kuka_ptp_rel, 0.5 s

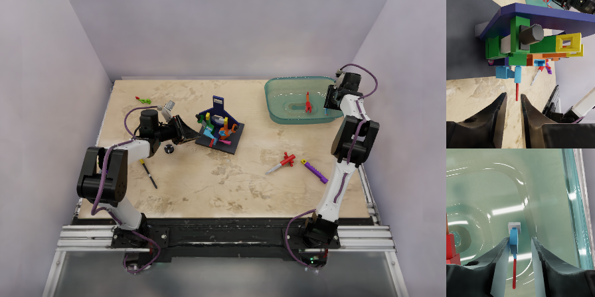R joints -18 139 115 -24 -5 -5, 580 -479 41, 66 -12 -74, -19 -98 -1, 28. L joints -7 97 46 20 48 -43, 368 116 118, 48 -80 -35, -16 -47 87, 18. Camera -155 12 954, 48 0 -87, 0 -100 0

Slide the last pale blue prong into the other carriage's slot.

R: PTP_REL {A1 0.07, A2 2.38, A3 2.54, A4 -0.15, A5 0.04, A6 0.04}
R: GRIP(28.0)
L: GRIP(16.3)
